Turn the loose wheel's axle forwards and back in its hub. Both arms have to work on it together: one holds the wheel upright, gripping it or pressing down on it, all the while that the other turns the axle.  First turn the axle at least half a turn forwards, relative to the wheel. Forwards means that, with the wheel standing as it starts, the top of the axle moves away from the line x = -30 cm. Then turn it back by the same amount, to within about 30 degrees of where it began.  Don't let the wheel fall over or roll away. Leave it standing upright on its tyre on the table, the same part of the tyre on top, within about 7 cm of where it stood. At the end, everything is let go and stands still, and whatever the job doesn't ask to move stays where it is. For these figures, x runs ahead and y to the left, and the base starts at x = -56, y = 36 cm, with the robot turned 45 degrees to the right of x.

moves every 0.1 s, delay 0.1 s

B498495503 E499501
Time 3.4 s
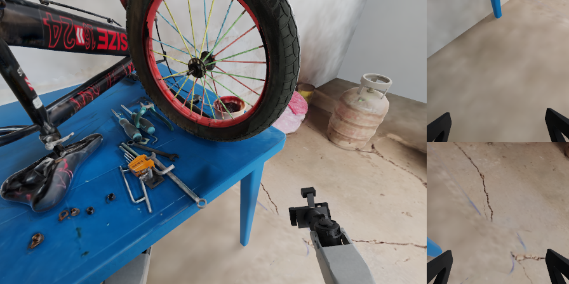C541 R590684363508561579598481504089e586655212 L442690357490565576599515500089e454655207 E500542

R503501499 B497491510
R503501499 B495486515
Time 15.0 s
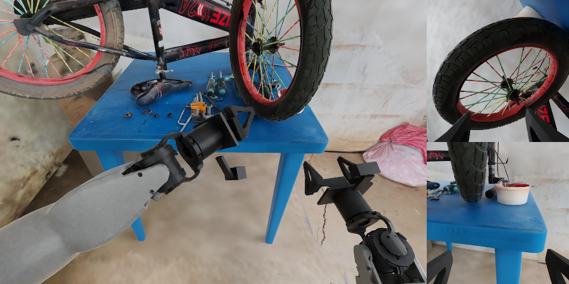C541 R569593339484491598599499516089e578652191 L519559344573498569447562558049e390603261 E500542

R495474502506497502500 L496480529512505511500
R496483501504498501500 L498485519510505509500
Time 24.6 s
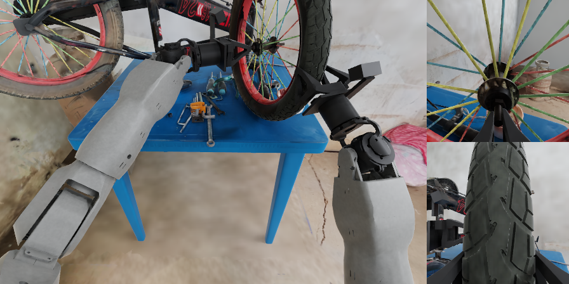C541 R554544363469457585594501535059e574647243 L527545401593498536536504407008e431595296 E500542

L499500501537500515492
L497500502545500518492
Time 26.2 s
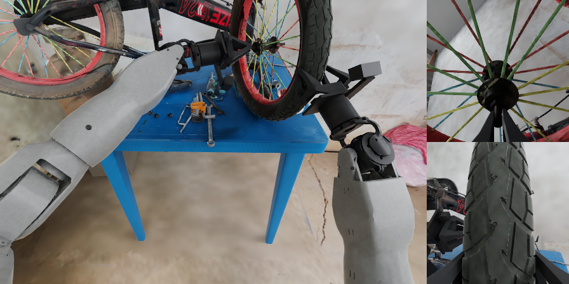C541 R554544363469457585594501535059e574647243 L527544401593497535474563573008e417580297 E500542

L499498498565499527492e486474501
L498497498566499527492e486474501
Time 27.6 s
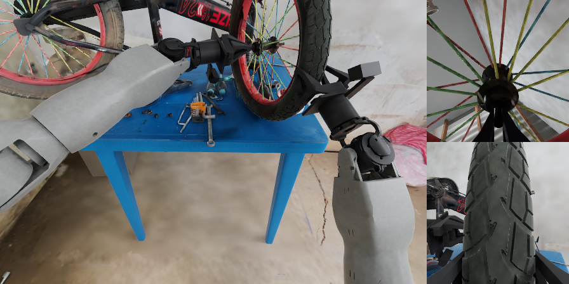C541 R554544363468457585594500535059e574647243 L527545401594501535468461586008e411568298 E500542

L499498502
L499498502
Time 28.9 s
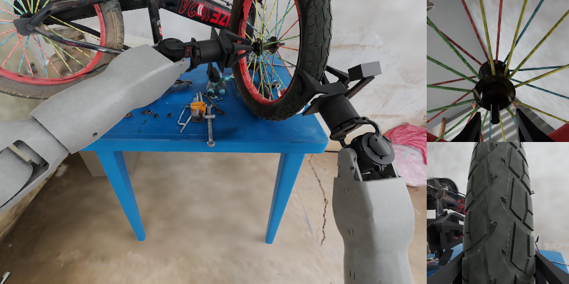C541 R554544363468457585594501535059e574647243 L527543401593499536467461586033e411568297 E500542

hold
R500500500500500500531 L493501497
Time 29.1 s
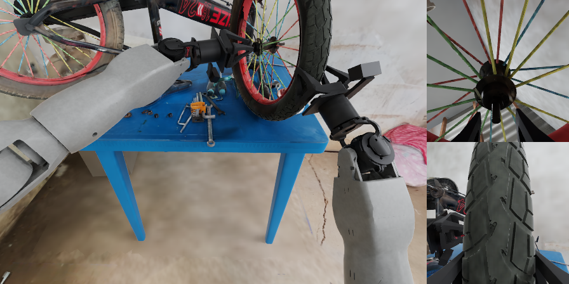C541 R554544363468457585594501535059e574647243 L527543401593499536467461586033e411568297 E500542

R500499500500500500531 L487501495
R503503493500500500528 L477502492
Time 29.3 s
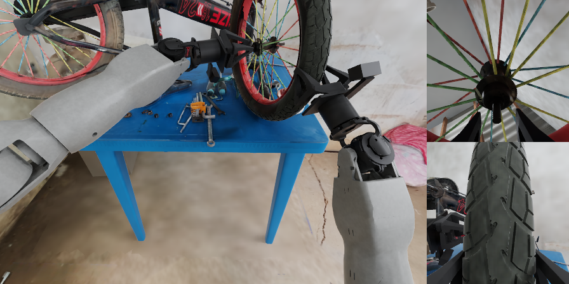C541 R553544363468458585593501536082e574647243 L526543400594500535468461586033e410568297 E500542

R508506486501501500508 L468502491
R509512478 L468502492e473493484
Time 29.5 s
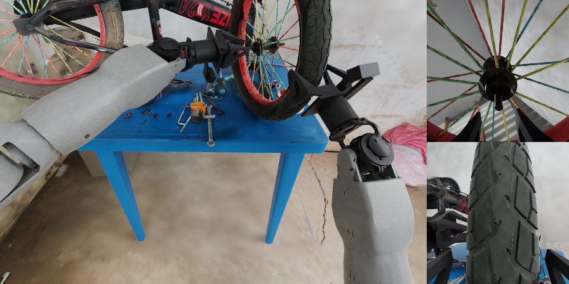C541 R554545360467458584593501537089e574648240 L521543398594500535468460586033e406567294 E500542

R512514476 L474502494e478492487
R510513478 L482501494
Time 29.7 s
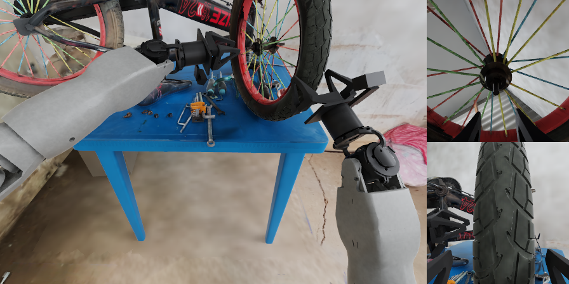C541 R555547356468457584593501537089e575649235 L515546397593501536467462586033e402567292 E500542

R508510483 L487495495
R507507486 L493497495
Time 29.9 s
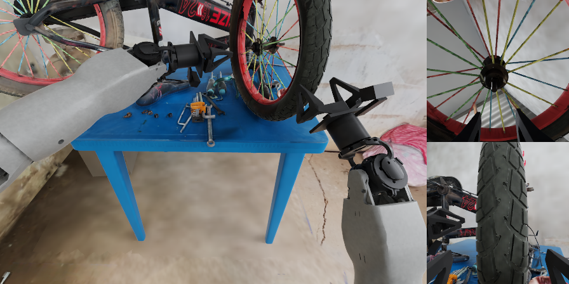C541 R557550352468458585593501536089e575650230 L512545396593501537467461586033e399566290 E500542

R507505488 L494500496
R506504490 L495500496
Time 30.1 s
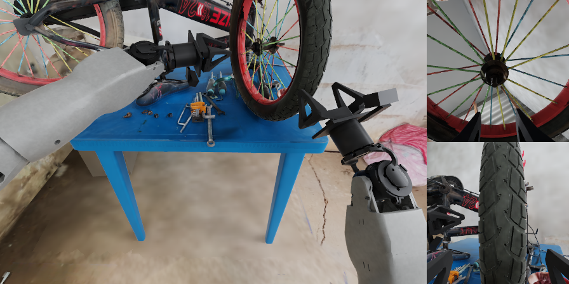C541 R558551350468457585593501536089e576651227 L512544395593501536467461586033e399566289 E500542

R504503492 L495500498
R505503493 L495499499
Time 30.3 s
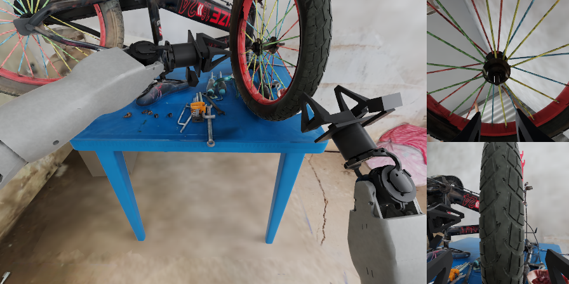C541 R558552349468458585593502536089e576651225 L511544395593501536467461586033e398566289 E500542

R505502493 L496499498e495494497
R505503493 L496500497e494493497
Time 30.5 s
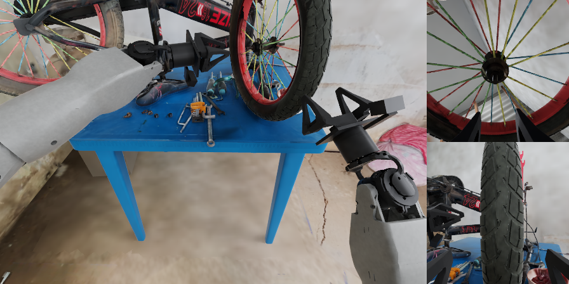C541 R559552347468458585593502536089e576652224 L510544395593500536467461586033e397565289 E500542

R504502493 L495499498
R504501496 L496496499
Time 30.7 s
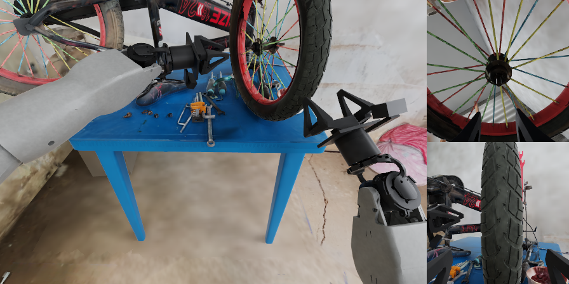C541 R559553346468458585593502536089e576652222 L510545394594501535468461586033e397564288 E500542

R503500498 L498497500
R502499499
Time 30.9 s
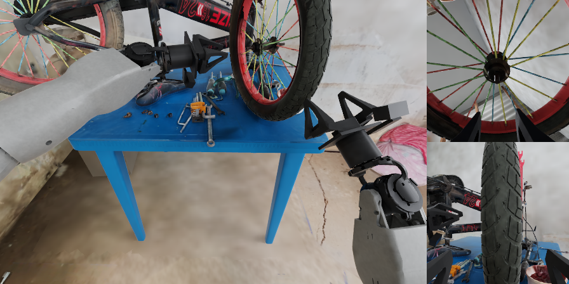C541 R559553346468458585593502536089e576652222 L509545394593501536468461586033e396564288 E500542

R503499499
R502499500
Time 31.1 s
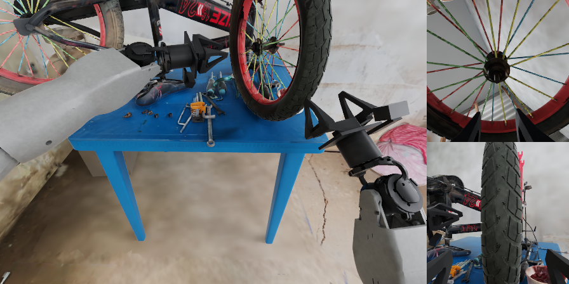C541 R560553346468457585593501536089e577652222 L509545394593501536467461586033e396564288 E500542

hold
hold
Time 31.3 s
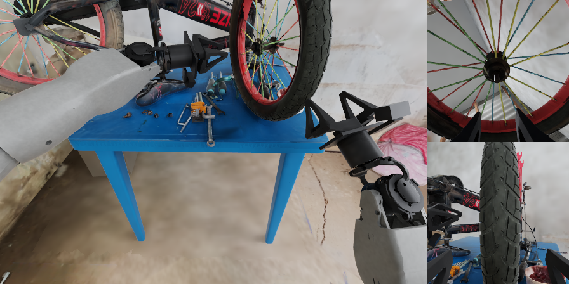C541 R560553346468457585593501536089e577652221 L509545394593501536467461586033e396564288 E500542

hold
hold
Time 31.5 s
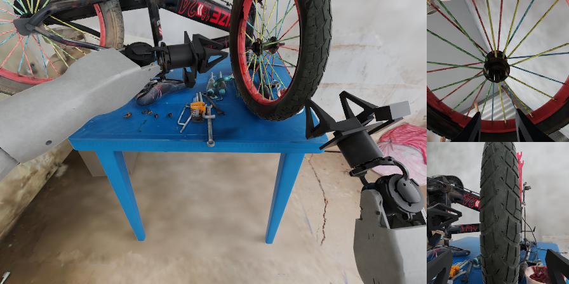C541 R560553346468457585593501536089e577652221 L509545394593500536467461586033e396564288 E500542

hold
hold
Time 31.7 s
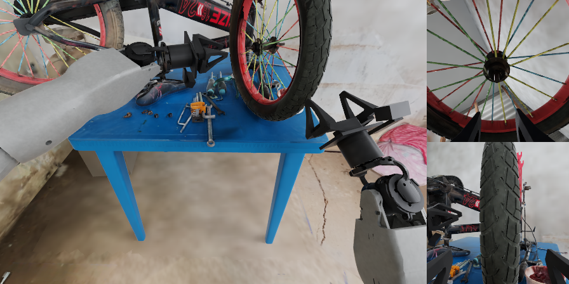C541 R560553346468457585593501536089e577652221 L509545394593500536467461586033e396564288 E500542

hold
hold
